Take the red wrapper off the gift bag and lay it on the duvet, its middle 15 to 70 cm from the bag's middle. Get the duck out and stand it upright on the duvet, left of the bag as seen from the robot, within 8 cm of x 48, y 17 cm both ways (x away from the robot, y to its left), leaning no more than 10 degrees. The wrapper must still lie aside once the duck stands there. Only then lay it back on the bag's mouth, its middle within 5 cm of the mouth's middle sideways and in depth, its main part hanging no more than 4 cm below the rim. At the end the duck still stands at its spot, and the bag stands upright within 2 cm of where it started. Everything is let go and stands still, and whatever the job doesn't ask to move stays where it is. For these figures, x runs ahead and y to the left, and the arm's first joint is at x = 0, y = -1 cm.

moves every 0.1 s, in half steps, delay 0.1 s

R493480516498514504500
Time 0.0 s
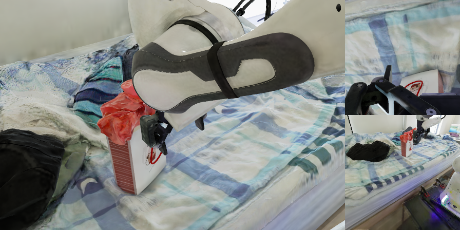C528 R506614433515595529420528447088e579534327

R488460531495530508500
R481440547491542511500
R476430557487550513500
R472430562485552515500
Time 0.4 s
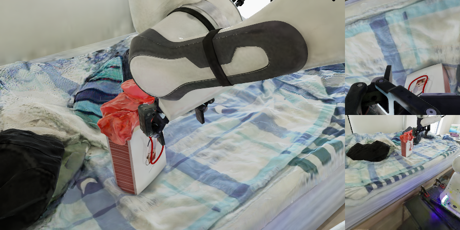C528 R505610436514595527414525456088e576533329

R470434566485554515500
R468442568485554515500
R468448568483554513500
R465456572483554513491
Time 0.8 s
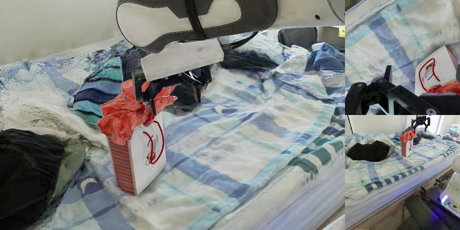C528 R503601445512597519404516478088e570531337

R463462576483554515491
R461474580485554515483
R461480582485554515491
R463488580485552513483
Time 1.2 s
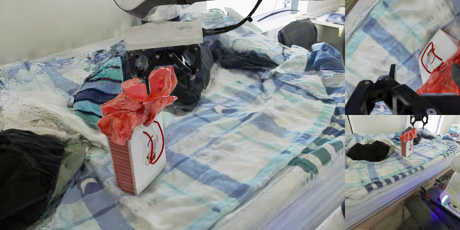C528 R498597456508599511400508506069e562529350

R465490572485546513491
R468492562487540511492
R477490543490528507500
R480490533490524505491
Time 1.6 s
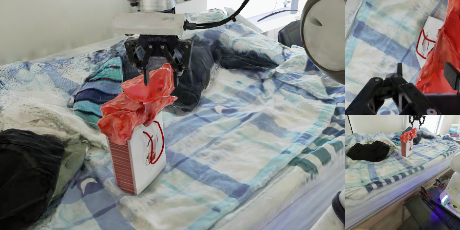C528 R495597465505600506403503523060e558529360

R482488525492520505491
R484488523492520507493
R486488523492518505500
R489488521492518505500
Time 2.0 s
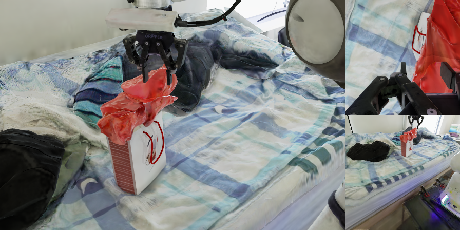C528 R493597470503600504405501532051e556530366

R489490521492516505500
R489490521494516506500
R489490517494514506500
R491490511494512504500
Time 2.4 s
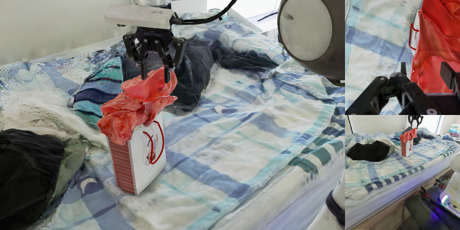C528 R492597472501600503407500537051e555531368

R494490506494508504500
R496490502494506502500
R498490500494504502500
R498488500496504502500
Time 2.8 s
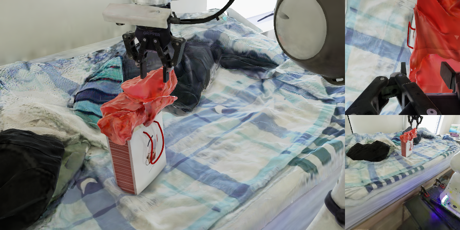C528 R491597473501600501408500539051e554531370

R498490502
R498494502
hold
hold
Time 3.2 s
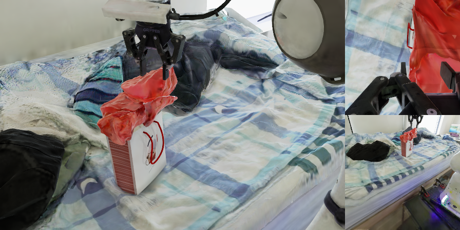C528 R491596473500600500409500541051e554531371

hold
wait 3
R506528496
R512556497
R514568497
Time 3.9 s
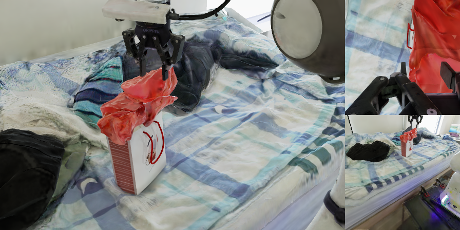C528 R491598473501600499409501541051e554532371

R514576499
R510572501
R508562501
R506554500
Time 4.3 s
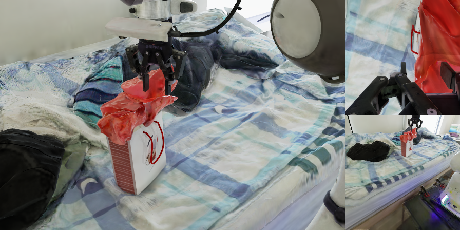C528 R492607473501600498409502542051e554532372

R504546500
R504538500
R502534500
R502530500
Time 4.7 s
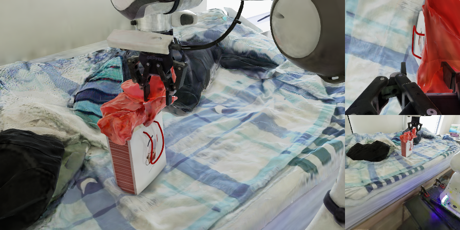C528 R493612473501600498409502542051e554532372

R502526500
R502526502
R502526502
R500524502
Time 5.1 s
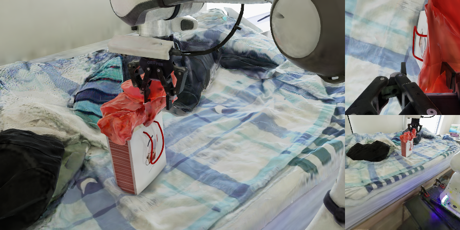C528 R493615473501600498409502542051e554532372

R500520502504498502460
R500516502504498502460
R500512502504498502460
R500510502506498502461
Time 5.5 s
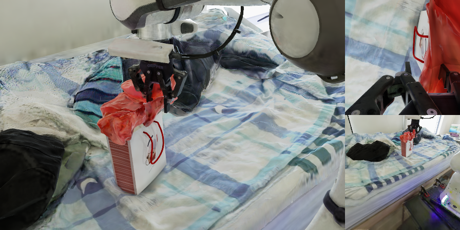C528 R493616473501600498409502542030e553532372

R500508502506498502470
R502508500504498502478
R504504496502498502478
R504500494502498502478
